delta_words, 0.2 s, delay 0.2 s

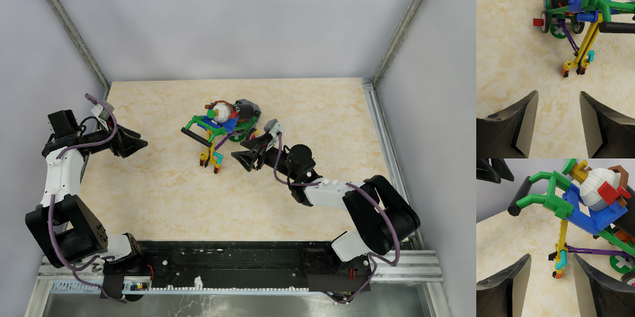R -24 747 459, -85 -9 52, 50 21 84, 48. L -327 726 487, 77 28 57, 63 -30 -71, 50. Camera 946, -3 87 49, 100 4 0

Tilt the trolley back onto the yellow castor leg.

done
